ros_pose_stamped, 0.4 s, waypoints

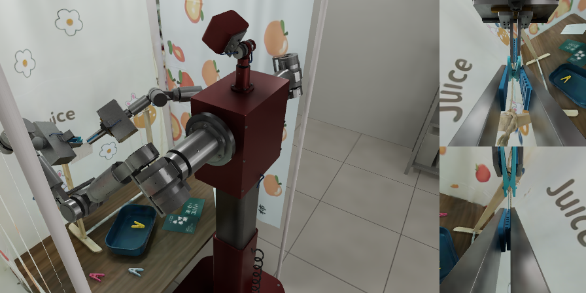R 549 171 438, 42 80 -44, 81 -10 58, 1. L 538 234 471, 28 -80 -53, -80 11 -59, 14. Camera -437 756 1142, 46 -68 -58, -83 -56 0
right_pose: {position: {x: 0.5494, y: 0.1706, z: 0.4383}, orientation: {x: -0.530, y: -0.661, z: -0.521, w: 0.101}}
right_gripper: {position: 0.0013}
left_pose: {position: {x: 0.5384, y: 0.2342, z: 0.4708}, orientation: {x: 0.471, y: -0.736, z: 0.474, w: 0.114}}
left_gripper: {position: 0.0143}

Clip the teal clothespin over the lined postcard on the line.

right_pose: {position: {x: 0.5494, y: 0.1706, z: 0.4383}, orientation: {x: -0.530, y: -0.662, z: -0.521, w: 0.101}}
right_gripper: {position: 0.0000}
left_pose: {position: {x: 0.5407, y: 0.2341, z: 0.4675}, orientation: {x: 0.470, y: -0.738, z: 0.471, w: 0.113}}
left_gripper: {position: 0.0092}
